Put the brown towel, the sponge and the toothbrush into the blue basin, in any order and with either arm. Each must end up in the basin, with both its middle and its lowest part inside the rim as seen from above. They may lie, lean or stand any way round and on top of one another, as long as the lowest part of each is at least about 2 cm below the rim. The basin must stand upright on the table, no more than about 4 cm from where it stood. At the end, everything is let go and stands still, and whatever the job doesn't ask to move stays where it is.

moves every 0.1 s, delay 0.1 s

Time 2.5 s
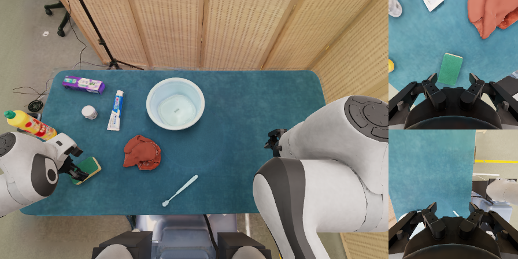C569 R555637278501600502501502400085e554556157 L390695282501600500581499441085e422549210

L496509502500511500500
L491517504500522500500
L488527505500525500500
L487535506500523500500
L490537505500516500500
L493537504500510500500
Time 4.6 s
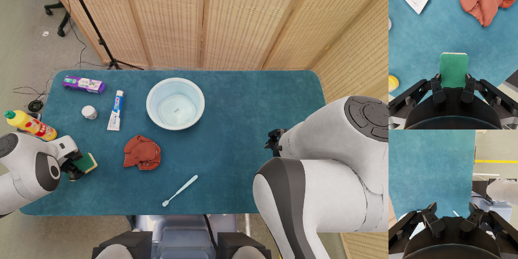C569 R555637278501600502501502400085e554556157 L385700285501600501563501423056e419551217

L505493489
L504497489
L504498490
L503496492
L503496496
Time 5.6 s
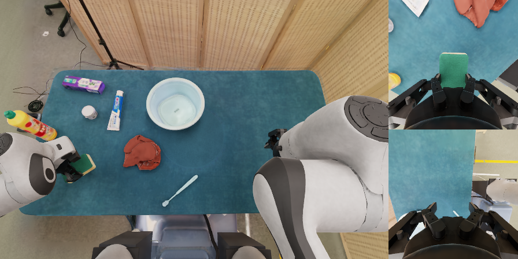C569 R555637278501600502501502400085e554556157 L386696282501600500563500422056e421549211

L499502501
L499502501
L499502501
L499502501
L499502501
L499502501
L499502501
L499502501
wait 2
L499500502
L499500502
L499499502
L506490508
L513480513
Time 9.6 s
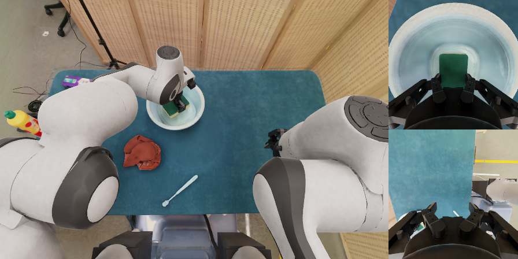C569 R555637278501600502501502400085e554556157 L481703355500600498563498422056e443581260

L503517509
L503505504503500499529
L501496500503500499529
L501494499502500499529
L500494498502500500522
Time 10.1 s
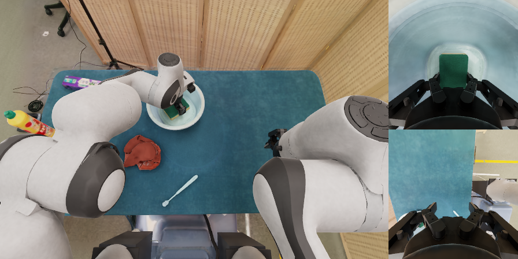C569 R555637278501600502501502400085e554556157 L481709356500600498563499422067e443585263

L500494497502500500513
L500494497
L500494497
L500494497
L499494497
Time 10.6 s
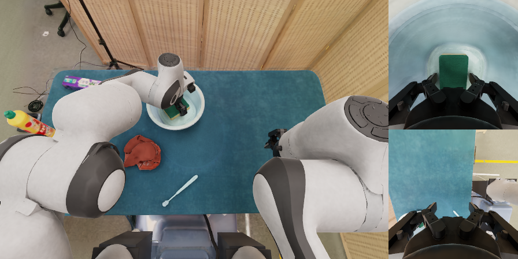C569 R555637278501600502501502400085e554556157 L481709357500600499563499422085e444585263

L499494497
L499495497
L499497498
hold
hold
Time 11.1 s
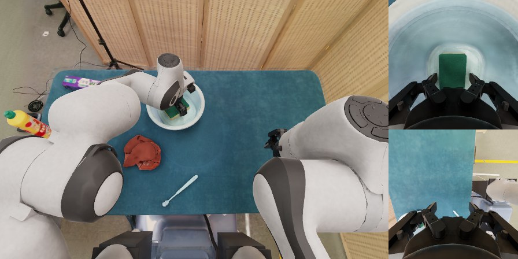C569 R555637278501600502501502400085e554556157 L481708356500600500563500422085e443583262

L500502501
L500502501
L500502502
L501501502
L501501502
L501501502
L501501502
L501501502
L501501502
L501501502
L501501502
L501501502
L501501502
L501487502
L501473502
L501452499
L500434493
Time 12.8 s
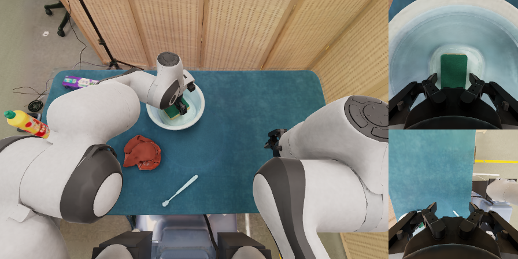C569 R555637278501600502501502400085e554556157 L481705357500600502563501422085e443581260

L502422472
L504418454497499500500
L506436427496499499460
L506456406496498499460
L505477391495498500460
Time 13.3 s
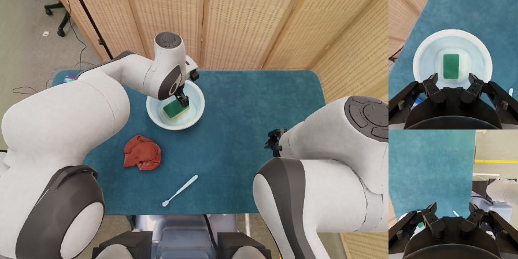C569 R555637278501600502501502400085e554556157 L484681352500600503563503422077e442569249

L504490385496498500467
L504496386498498499477
L503497388499498499486
L502497389500497499495
L501496391501497499500
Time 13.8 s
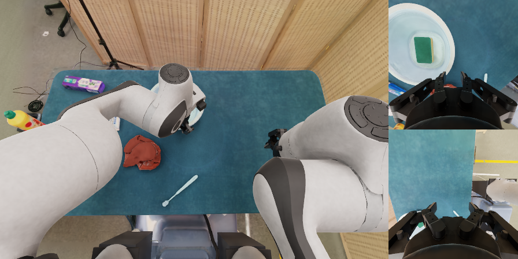C569 R555637278501600502501502400085e554556157 L490679317500600499563499423040e441555228

L500505395501497499500
L499514398501497500500
L497532409501497500500
L497547419
L495556437
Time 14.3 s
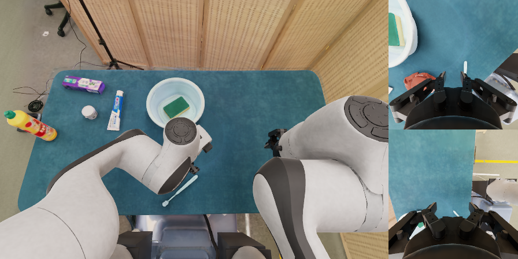C569 R555637278501600502501502400085e554556157 L494684284500600499564500423039e440549210

L495559451
L495553465
L496546475
L497529482
L496513488
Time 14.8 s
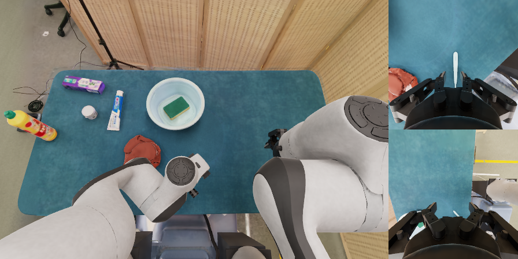C569 R555637278501600502501502400085e554556157 L494702269500600500565500424039e444551215

L495503493
L494499495
L494498495
L494498495
L494498495
L494498495
L494498495
L495498496
L497499497
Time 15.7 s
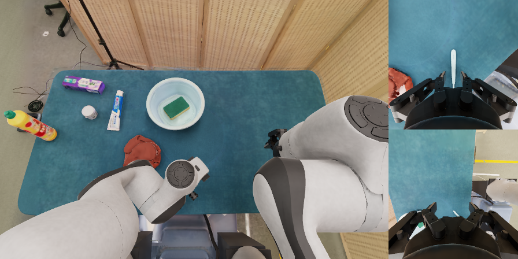C569 R555637278501600502501502400085e554556157 L493704267500600499565499424039e444552217

L499499498
hold
hold
hold
hold
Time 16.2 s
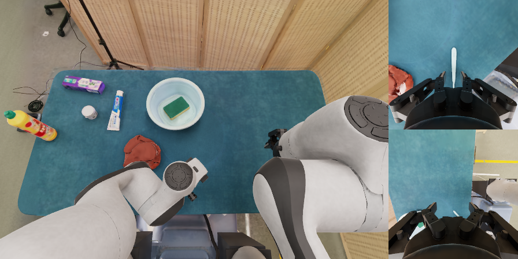C569 R555637278501600502501502400085e554556157 L492704266500600500566500425039e444551216

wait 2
L501504501
L501507501
L501509501
L501512501
L500514501
L500514502
L500515503
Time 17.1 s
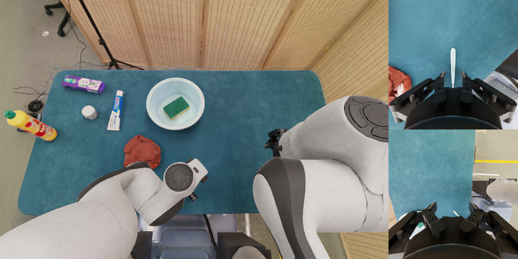C569 R555637278501600502501502400085e554556157 L493705266501600500566500425039e445552218

L500515504
L501515504
L501515504
L502514504
L502514505
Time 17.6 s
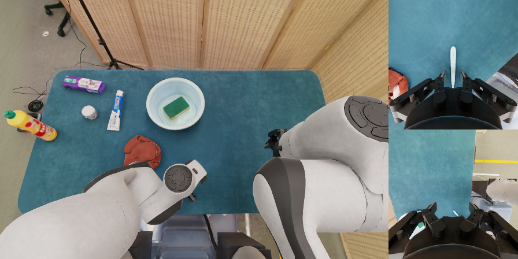C569 R555637278501600502501502400085e554556157 L492709265501600500566500425039e446553221

L503513505
L503513506
L502513506
L502514506
L502514506
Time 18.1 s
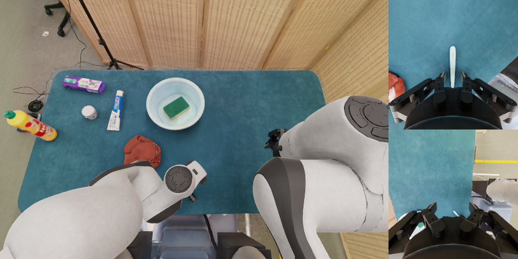C569 R555637278501600502501502400085e554556157 L493711265501600500566499425039e447554224

L502514506
L500500500500500500500
L500500500
hold
hold
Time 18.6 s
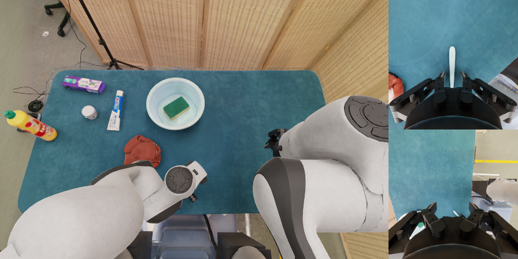C569 R555637278501600502501502400085e554556157 L493712265501600500567499425039e447555224

L498500501
L498498502500500500460
L498495502500500500460
L498496501500500500463
L499497499500501501473
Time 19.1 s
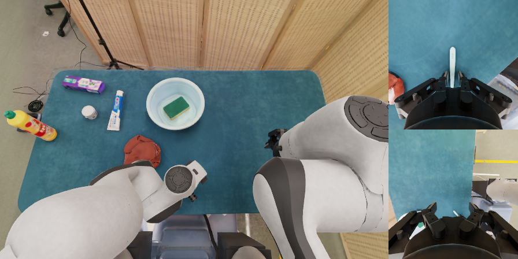C569 R555637278501600502501502400085e554556157 L493711265502600500567499426022e447554224

L497498499499501501482
L497499499499501501488
L497491499499502501488
L496484500500502501488
L495467500
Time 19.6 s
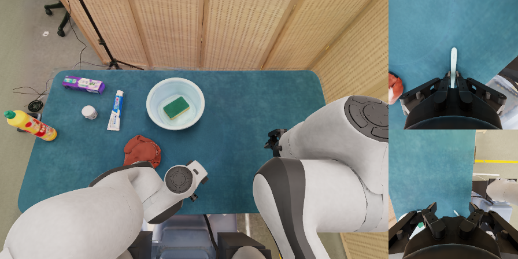C569 R555637278501600502501502400085e554556157 L494710265503600500568498427012e446554222

L494452500500502502490
L493458500500503502490
L493470500501503502490
L492484498501503502490
L493495497499503502490
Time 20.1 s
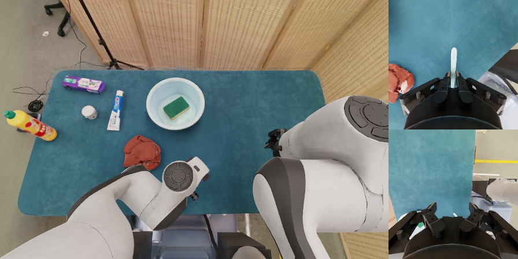C569 R555637278501600502501502400085e554556157 L495698266503600501568499427012e443550210

L494500497498503502490
L496501498498502501490
L498500499
hold
hold
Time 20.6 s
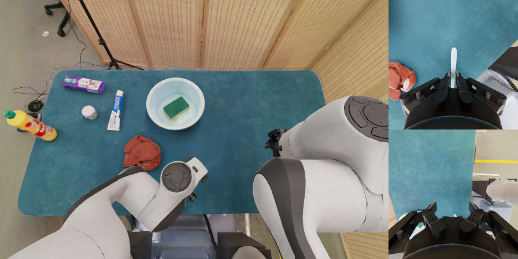C569 R555637278501600502501502400085e554556157 L493698265502600500567499426012e442549208

hold
hold
L501499501
L501499501
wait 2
L500490508
L500481515
L499468524
L498460530
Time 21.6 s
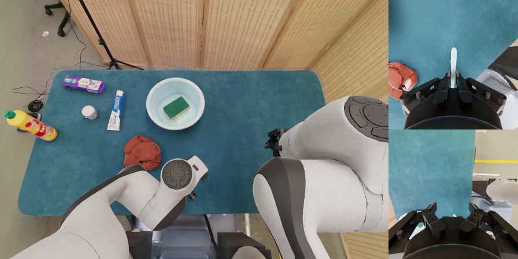C569 R555637278501600502501502400085e554556157 L493695267501600499567498426012e442549206

L496454539
L495452545
L494457558
L494463568
L493478580
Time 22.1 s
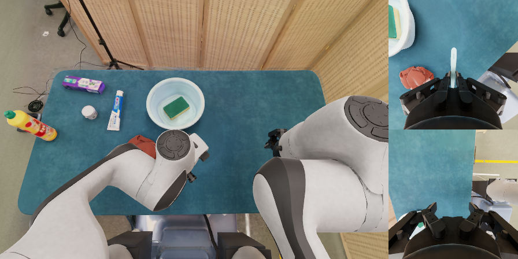C569 R555637278501600502501502400085e554556157 L492678282502600500567499426012e439548201

L492491589499501502490
L494505595498501502490
L496513598497501502490
L497517600497501502490
L497518601498501502490
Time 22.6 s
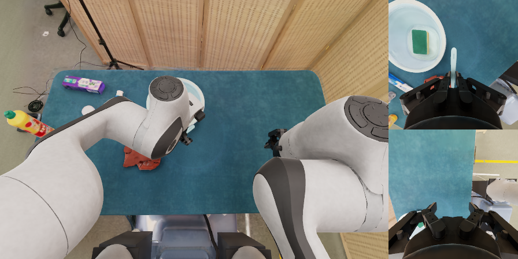C569 R555637278501600502501502400085e554556157 L488670311502600502567500426012e439551217

L497517602
L496516602
L496522597
L496529592499500503490
L496545574499500503490
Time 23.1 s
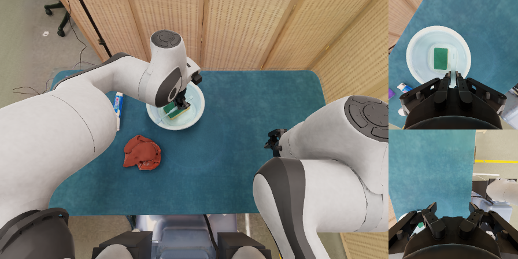C569 R555637278501600502501502400085e554556157 L487671343503600501567499426012e440562241

L497558559499501503490
L499564540499501503490
L500564527500501503490
L500556519501501504490
L500548515503501503490
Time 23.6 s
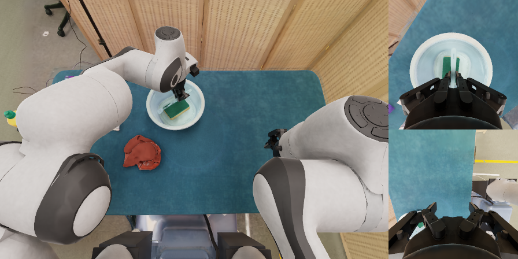C569 R555637278501600502501502400085e554556157 L486687358503600497567496426012e442577257

L500538513503501503490
L499531512504501503490
L497523507504501503490
L495517501504501503490
L495513500504500503528
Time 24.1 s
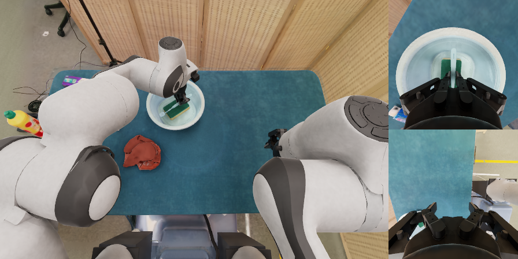C569 R555637278501600502501502400085e554556157 L486696358503600496567495426012e443582261

L495512500504500503528
L495511501504500504528
L495510501504500504519
L495510501504500504510
L495510501503500503500
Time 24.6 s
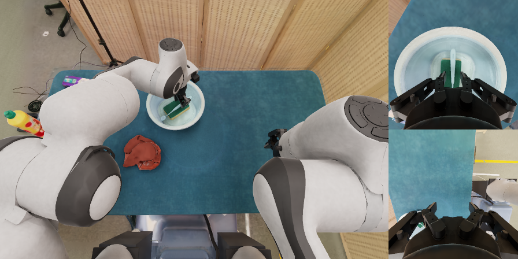C569 R555637278501600502501502400085e554556157 L486697358503600497567496425039e443582261

L495509500503500503500
L497506500
L498503500
hold
hold
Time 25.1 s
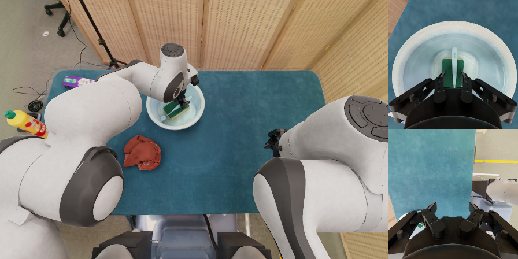C569 R555637278501600502501502400085e554556157 L485700358500600500566500425040e444582261

hold
hold
hold
hold
hold
